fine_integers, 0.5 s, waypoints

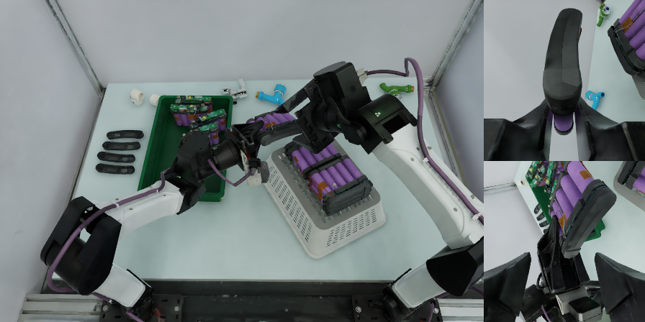R 324 -59 330, 64 35 -68, -46 -53 -71, 72. L 362 7 258, 49 -87 -2, -34 -17 -92, 22. Camera -177 4 963, 54 6 -84, 2 -100 -6
32412,-5861,32967,-22129,9684,-6474,7230,36175,667,25754,-9515,19749,-21351,2159

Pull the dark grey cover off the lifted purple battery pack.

30644,-3729,32191,-19222,6641,-4072,7184,36175,667,25754,-9540,19753,-21335,0
